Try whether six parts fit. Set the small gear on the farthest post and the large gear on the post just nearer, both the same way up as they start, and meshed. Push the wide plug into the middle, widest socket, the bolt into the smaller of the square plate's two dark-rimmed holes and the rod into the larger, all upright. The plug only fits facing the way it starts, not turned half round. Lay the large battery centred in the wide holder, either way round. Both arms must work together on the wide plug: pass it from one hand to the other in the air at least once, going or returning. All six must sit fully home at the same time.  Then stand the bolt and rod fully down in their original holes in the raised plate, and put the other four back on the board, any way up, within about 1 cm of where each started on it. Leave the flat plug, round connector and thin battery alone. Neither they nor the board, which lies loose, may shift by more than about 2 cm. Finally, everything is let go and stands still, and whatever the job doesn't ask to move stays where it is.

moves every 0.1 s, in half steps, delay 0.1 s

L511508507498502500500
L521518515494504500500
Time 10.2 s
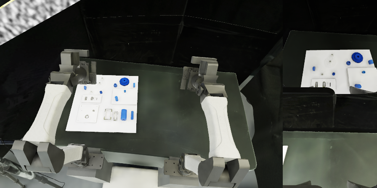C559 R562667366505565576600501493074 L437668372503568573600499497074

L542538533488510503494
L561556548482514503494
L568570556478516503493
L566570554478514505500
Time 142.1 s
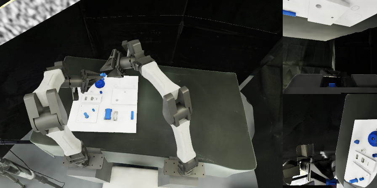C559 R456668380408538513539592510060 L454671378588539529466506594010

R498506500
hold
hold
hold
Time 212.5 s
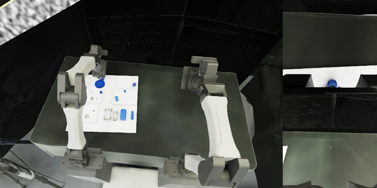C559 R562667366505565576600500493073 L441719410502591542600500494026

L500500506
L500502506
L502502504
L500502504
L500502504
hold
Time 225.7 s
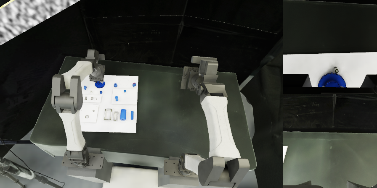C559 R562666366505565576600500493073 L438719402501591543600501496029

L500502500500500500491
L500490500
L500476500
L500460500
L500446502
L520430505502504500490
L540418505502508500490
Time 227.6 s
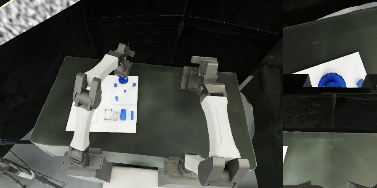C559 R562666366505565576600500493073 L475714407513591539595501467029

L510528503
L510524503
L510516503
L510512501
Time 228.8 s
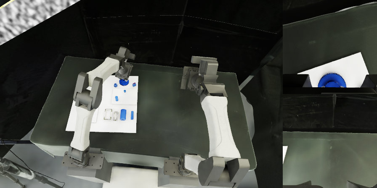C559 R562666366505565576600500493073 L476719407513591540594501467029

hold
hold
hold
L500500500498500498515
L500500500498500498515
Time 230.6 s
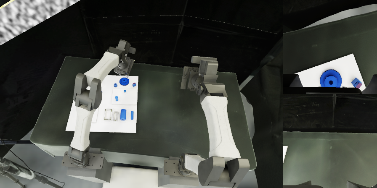C559 R562666366505565576600500493073 L477707407514591540594500467044

L445410452518488497507
L439420458522486497500
L437430462524484496506
L438434466526484496500
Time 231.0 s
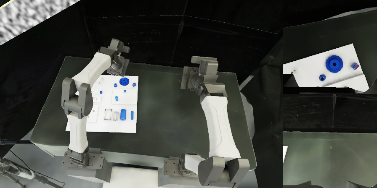C559 R562666366505565576600500493073 L470696397513589543596500471051

L440432468528484496506
L438428468530484498500
L436426466530484498507
L433426462530482498505
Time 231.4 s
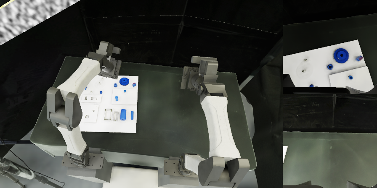C559 R562666366505565576600500493073 L461689390512585551597500477057

L431428459530482498507
L431432455528482498500
L429434453528482498507
L426434451528482498505
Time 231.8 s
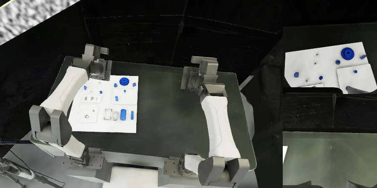C559 R562666366505565576600500493073 L451679382509579561599500485065

L433440452524484498507
L443448456522486499500
L462464467516492499500
L472480472510496499500
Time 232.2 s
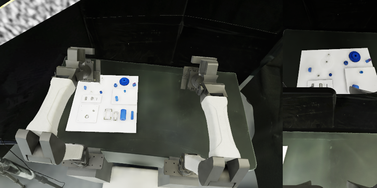C559 R562666366505565576600500493073 L440670375504571570600499495072

L485492483
L491498487
L495500488
L495500488
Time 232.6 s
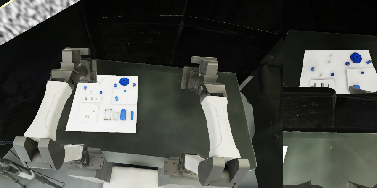C559 R562666366505565576600500493073 L438668374504569572600498497072

L495498488
L495498488
L495496490
L496496496
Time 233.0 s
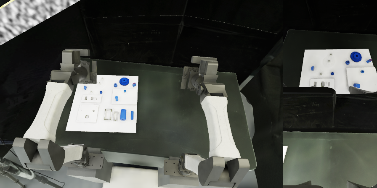C559 R562666366505565576600500493073 L438669373504569572600498496072

L498498500
hold
hold
hold
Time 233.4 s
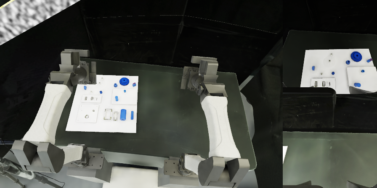C559 R562666366505565576600500493073 L438668372504569572600499496072

hold
hold
hold
hold
hold
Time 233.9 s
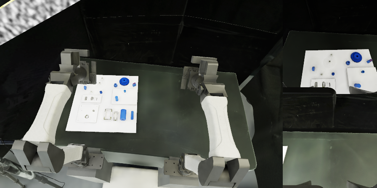C559 R562666366505565576600500493073 L438668372504568573600499496072

hold
hold
hold
hold
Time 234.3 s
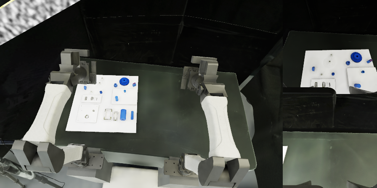C559 R562666366505565576600500493073 L438668373504568573600499496072

hold
hold
hold
hold
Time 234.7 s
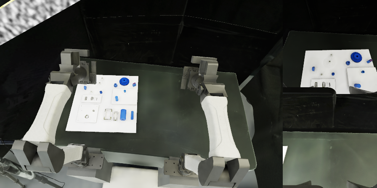C559 R562666366505565576600500493073 L438668373504568573600499496072

done
